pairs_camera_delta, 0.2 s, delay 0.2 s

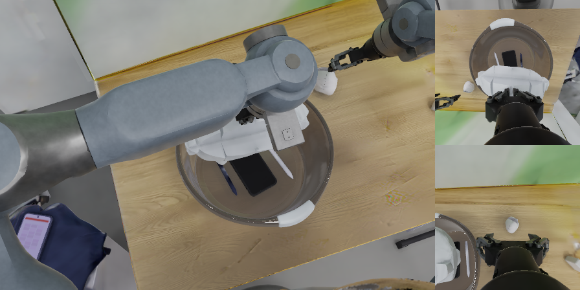R 322 -197 928, -11 7 99, 95 -28 13, 103. L 72 -57 774, -2 11 99, -95 31 -5, 12. Camera 948, 0 -42 -91

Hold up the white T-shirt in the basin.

R: position x=+0 y=+0 z=+0 rotation rx=+0.1 ry=+0.0 rz=+0.0 grip=-1 | L: position x=-15 y=-35 z=-92 rotation rx=+0.0 ry=+0.7 rz=-0.2 grip=-12
